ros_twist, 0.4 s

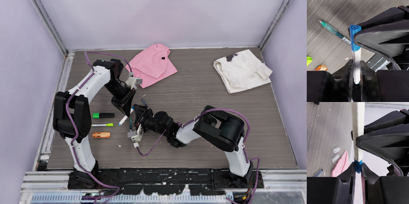R 295 125 112, 49 85 -17, 10 14 99, 10. L 269 157 118, -22 -45 -86, -51 -70 50, 11. Camera -159 15 966, 49 3 -87, 0 -100 -3

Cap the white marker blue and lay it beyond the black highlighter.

right_twist: {linear: {x: -0.002, y: 0.003, z: 0.000}, angular: {x: 0.00, y: 0.00, z: 0.00}}
right_gripper: {position: 0.000}
left_twist: {linear: {x: 0.005, y: -0.003, z: -0.001}, angular: {x: 0.00, y: 0.00, z: 0.00}}
left_gripper: {position: 0.000}
